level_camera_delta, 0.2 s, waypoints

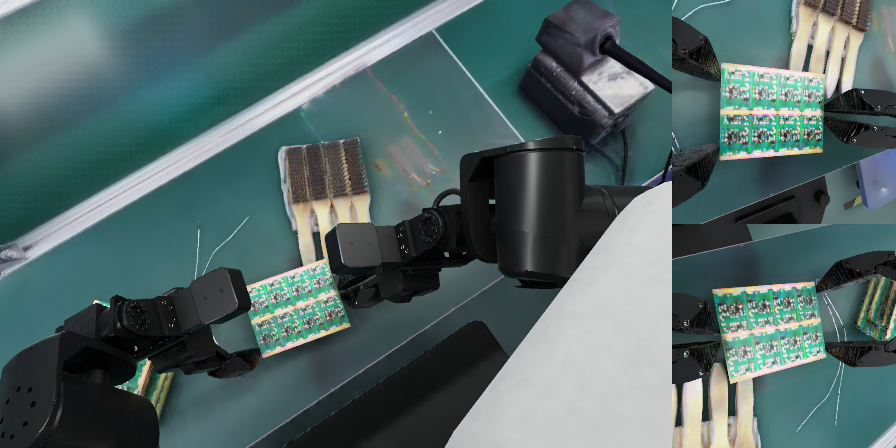R 13 816 156, -48 87 -8, -17 0 99, 5. L -117 818 109, 45 88 16, 34 0 -94, 63. Camera 859, 0 96 29, 100 0 0

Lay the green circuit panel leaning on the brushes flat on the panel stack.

R481475494498498504501 L504480495501502498501
